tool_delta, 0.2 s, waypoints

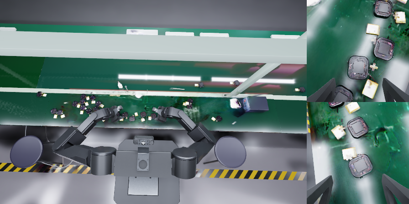R 34 1190 301, -57 81 9, 21 3 98, 67. L -245 1195 312, 53 82 22, 42 -3 -91, 64. Camera 1261, 1 95 33, 100 -1 0

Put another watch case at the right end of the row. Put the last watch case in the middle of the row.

R500503473497500498501 L500494470503500502501
